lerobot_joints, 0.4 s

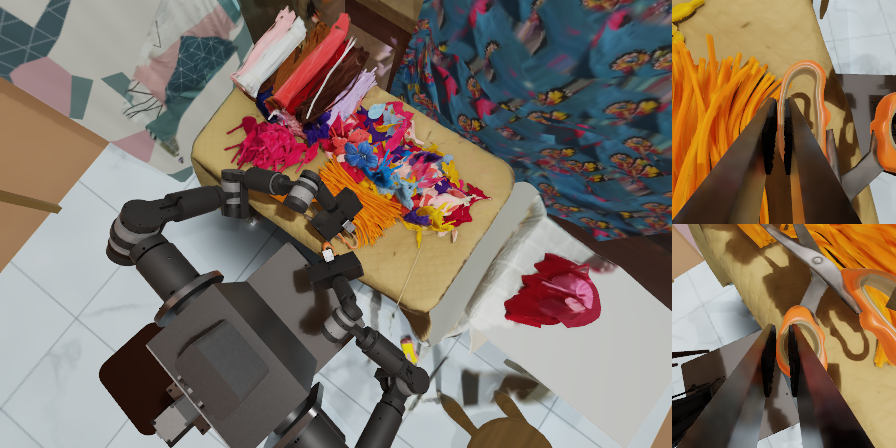R joints 147 -96 8 98 43 -71 -148, 297 65 66, 17 56 -81, 92 -39 -8, 9. L joints -125 -90 144 -96 -44 85 24, 406 58 67, 3 -53 -85, -100 -3 -1, 5. Camera 279 -21 1152, 10 12 -99, 73 -69 -1
{"right_j1.pos": 146.5, "right_j2.pos": -95.7, "right_j3.pos": 8.0, "right_j4.pos": 98.0, "right_j5.pos": 42.9, "right_j6.pos": -71.2, "right_j7.pos": -147.7, "right_grip.pos": 11, "left_j1.pos": -125.5, "left_j2.pos": -89.8, "left_j3.pos": 144.1, "left_j4.pos": -95.8, "left_j5.pos": -44.0, "left_j6.pos": 85.3, "left_j7.pos": 23.5, "left_grip.pos": 6}

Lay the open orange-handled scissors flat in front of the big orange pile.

{"right_j1.pos": 146.7, "right_j2.pos": -94.7, "right_j3.pos": 5.4, "right_j4.pos": 97.3, "right_j5.pos": 42.7, "right_j6.pos": -68.4, "right_j7.pos": -147.0, "right_grip.pos": 0, "left_j1.pos": -123.7, "left_j2.pos": -90.0, "left_j3.pos": 144.2, "left_j4.pos": -95.1, "left_j5.pos": -42.1, "left_j6.pos": 84.3, "left_j7.pos": 24.5, "left_grip.pos": 0}
